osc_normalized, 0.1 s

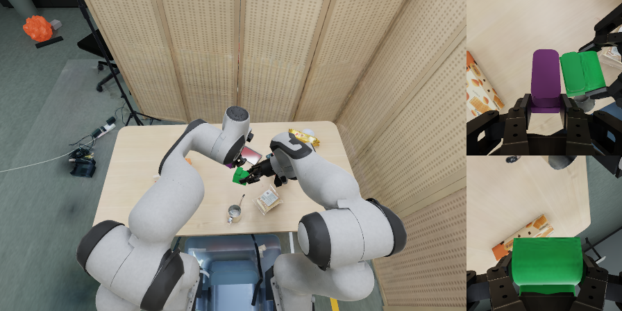R 398 -30 225, -9 81 -58, -83 26 49, 59. L 413 35 328, 6 8 -100, -50 -86 -9, 30. Camera -91 18 1186, 53 0 -85, 2 -100 1

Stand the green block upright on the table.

[-0.023, -0.079, -0.008, -0.011, -0.036, 0.001, 0.55, -0.025, -0.007, -0.026, 0.037, 0.026, -0.044, 1.00]
